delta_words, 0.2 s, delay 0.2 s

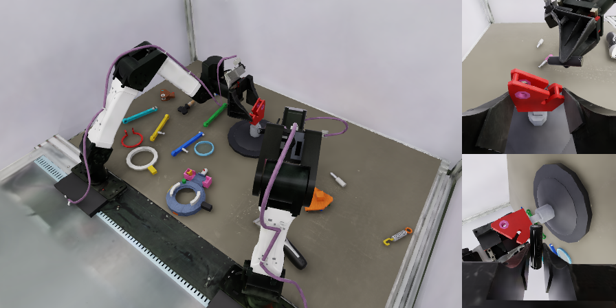R 117 655 709, 2 55 83, -11 83 -55, 18. L 78 649 803, 80 1 -60, -60 -2 -80, 70. Camera 776, 0 73 68, 100 1 0

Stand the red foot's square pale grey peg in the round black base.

R close 18 L down 10 away 3 ccw 1 tipright 1 close 41
